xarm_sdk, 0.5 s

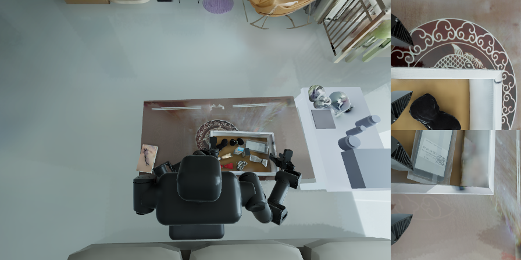R 273 -618 82, 64 -3 -77, -5 -100 0, 63. L 322 -118 84, 43 -1 -90, -5 -100 -1, 64. Camera 7 22 1412, 34 -2 -94, -2 -100 1
right.set_servo_cartesian([272.9, -617.6, 82.5, -179.9, -40.0, -2.6])
right.set_gripper_position(570)
left.set_servo_cartesian([322.0, -118.1, 83.6, -179.6, -25.3, -2.9])
left.set_gripper_position(576)

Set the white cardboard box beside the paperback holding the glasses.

right.set_servo_cartesian([274.0, -615.8, 81.4, -179.7, -40.0, -2.7])
right.set_gripper_position(572)
left.set_servo_cartesian([320.9, -120.7, 84.0, -180.1, -25.3, -2.8])
left.set_gripper_position(571)
